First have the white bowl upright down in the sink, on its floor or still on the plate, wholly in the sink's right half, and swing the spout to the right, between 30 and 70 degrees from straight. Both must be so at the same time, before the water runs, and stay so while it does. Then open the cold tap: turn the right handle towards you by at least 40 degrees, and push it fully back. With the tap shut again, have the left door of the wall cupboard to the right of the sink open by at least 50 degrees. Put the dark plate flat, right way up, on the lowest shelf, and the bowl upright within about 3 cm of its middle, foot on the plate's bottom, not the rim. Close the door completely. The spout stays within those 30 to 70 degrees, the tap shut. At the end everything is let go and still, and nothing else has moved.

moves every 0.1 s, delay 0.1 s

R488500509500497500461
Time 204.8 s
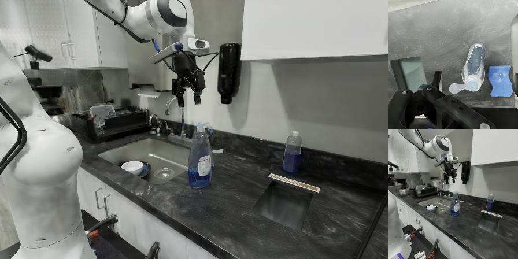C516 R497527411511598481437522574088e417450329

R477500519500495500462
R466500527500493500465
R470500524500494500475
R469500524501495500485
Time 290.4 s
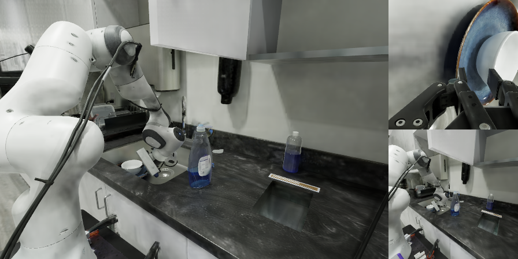C516 R433623484441570540442429540034e430482401

R502517506
R502518507
R502519508
R503518509
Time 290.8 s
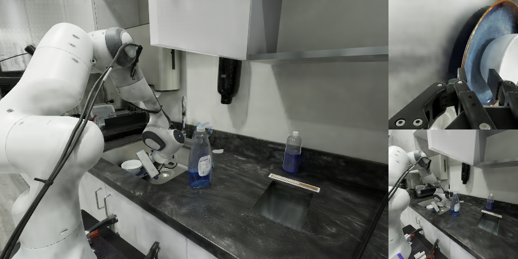C516 R432626483441570540443429541034e430483401

R503519510
R504520510
R504519510
R504520510
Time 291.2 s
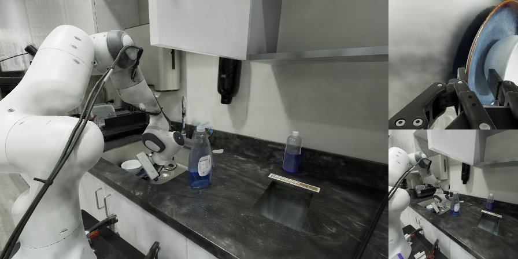C516 R432628483441570540443429541034e431485403

R503520510
R503519510
R503519510
R503520510
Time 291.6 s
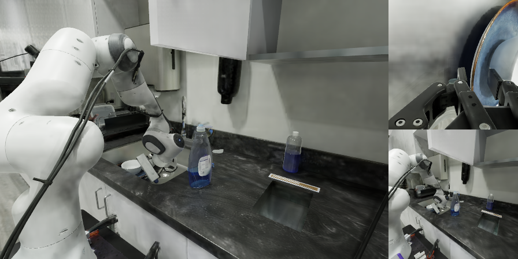C516 R432630483441570540443429541034e431487404

R503519510
R503520509
R503520509
R503519509
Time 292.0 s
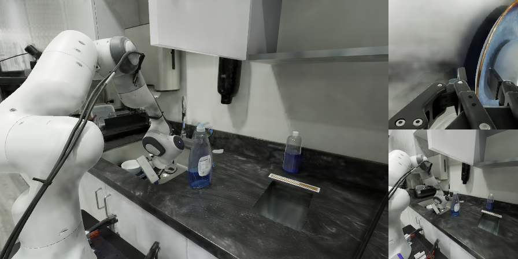C516 R432633483441570540443429541034e431488405

R504520509
R504520509
R503519509
R503521509
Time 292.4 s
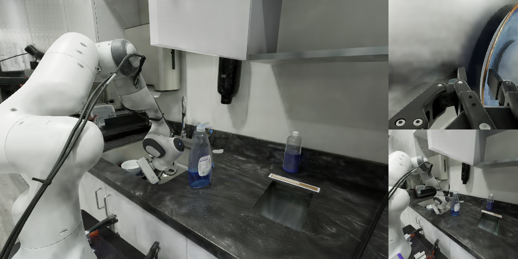C516 R432635484441570540443429541034e431490406

R503524508
R503526507
R500525508
R500500500500500500500
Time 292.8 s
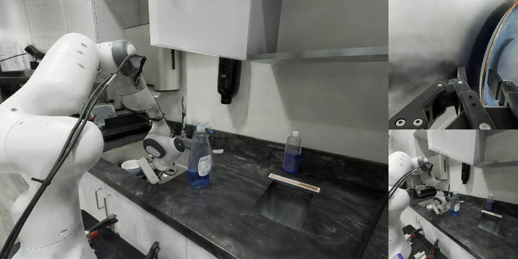C516 R433635485441570541443428540034e432490406

R500500500
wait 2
R495500503
R491499506
R490499506
R489500508
R491502508
